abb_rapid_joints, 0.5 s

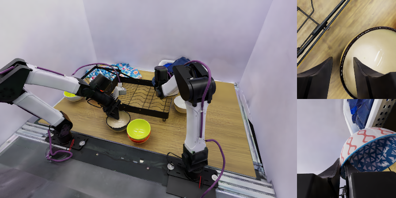R joints 34 108 55 42 35 88, 473 -61 163, 99 -1 -16, -16 -12 -98, 8. L joints -33 69 28 -12 20 4, 193 115 40, 30 -59 -75, -73 -65 22, 39. Camera -330 -207 652, 74 20 -65, 27 -96 0
T_ROB_R: MoveAbsJ [34.3,107.6,55.0,42.1,34.7,88.3], vmax, fine, tool0;
T_ROB_R: g_MoveTo 7.7;
T_ROB_L: MoveAbsJ [-33.2,69.1,28.5,-11.8,19.6,3.7], vmax, fine, tool0;
T_ROB_L: g_MoveTo 39.1;

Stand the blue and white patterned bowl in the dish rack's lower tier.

T_ROB_R: MoveAbsJ [36.0,118.1,49.1,72.8,36.6,80.6], vmax, fine, tool0;
T_ROB_R: g_MoveTo 0.0;
T_ROB_L: g_MoveTo 38.4;
